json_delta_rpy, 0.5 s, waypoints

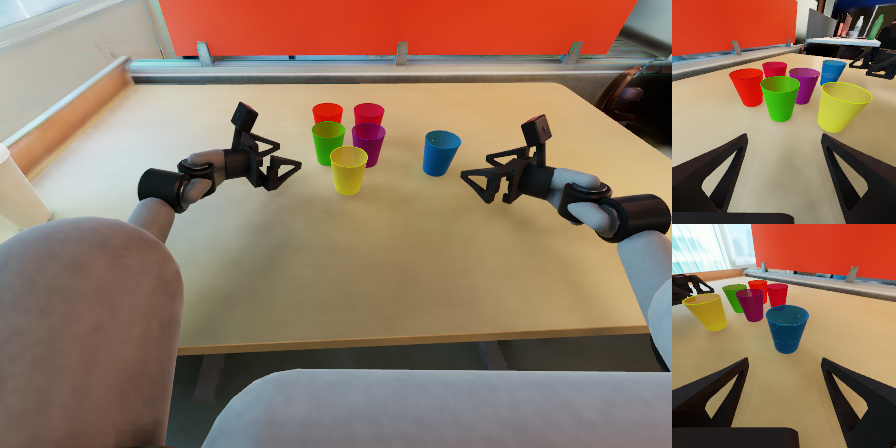R 574 -234 66, 74 62 -26, 64 -77 0, 89. L 613 164 62, 57 -79 -22, -81 -59 2, 89. Base. Camera 64 56 424, 69 0 -72, 1 -100 1

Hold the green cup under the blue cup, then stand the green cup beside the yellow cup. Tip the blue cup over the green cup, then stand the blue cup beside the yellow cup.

{"right": {"position": {"x": 3.7, "y": -0.5, "z": 1.0}, "rotation": {"roll": 0.0, "pitch": -0.2, "yaw": -0.3}, "grip": 1.00}, "left": {"position": {"x": 26.4, "y": -19.9, "z": 4.3}, "rotation": {"roll": -0.4, "pitch": -0.9, "yaw": -1.2}}}
